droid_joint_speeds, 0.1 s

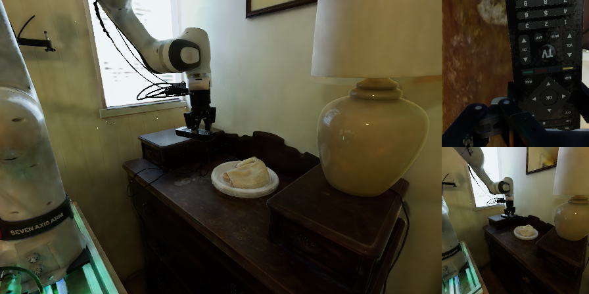R joints -4 -4 9 -137 -1 135 89, 494 44 199, 3 0 -100, 99 13 3, 57. Camera 21 -565 432, 64 69 -34, 73 -68 -1

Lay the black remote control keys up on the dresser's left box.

[0.09, 0.19, 0.09, 0.23, -0.05, -0.05, 0.22, 0.81]
